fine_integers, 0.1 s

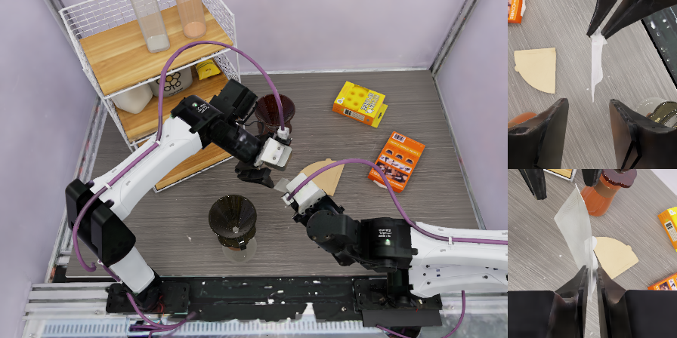R 171 -83 220, 85 40 -35, 51 -76 39, 10. L 212 -15 250, -26 -74 -62, -88 44 -16, 40. Camera -179 6 958, 50 3 -87, -1 -100 -4
17072,-8287,22000,-23364,-10856,-17960,981,21161,-1492,24960,11629,-20463,7580,3957

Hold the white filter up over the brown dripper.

17061,-8194,22201,-23339,-10829,-17991,738,20859,-1595,24675,11728,-20234,7275,4006
